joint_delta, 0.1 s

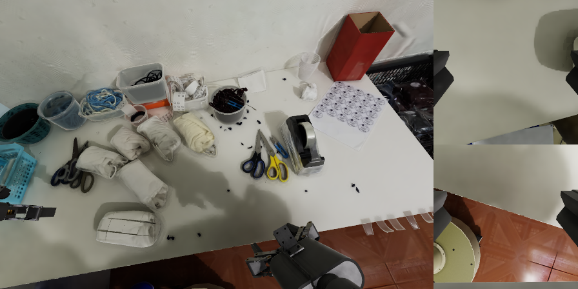R joints -34 63 55 -112 57 113 23, 448 -227 154, 32 20 -92, 52 -85 0, 76. L joints -135 -63 127 -114 -51 117 -52, 465 388 146, 18 -7 -98, -2 -100 7, 78. Camera 415 -149 651, 47 12 -87, 9 -99 -9

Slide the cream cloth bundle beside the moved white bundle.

R500500500500500500500501 L492442539578573404518500
